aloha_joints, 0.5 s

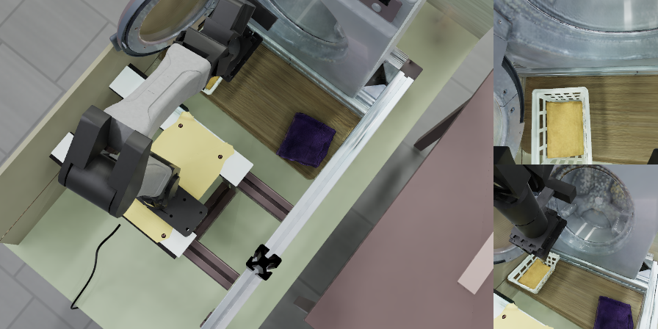R joints 8 77 44 -30 -5 11, 267 62 152, 45 15 -88, 1 -99 -17, 40. Camera -15 -230 1259, 14 11 -98, 62 -78 0
[0.137, 1.338, 0.774, -0.518, -0.094, 0.197, 0.55]

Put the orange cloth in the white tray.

done
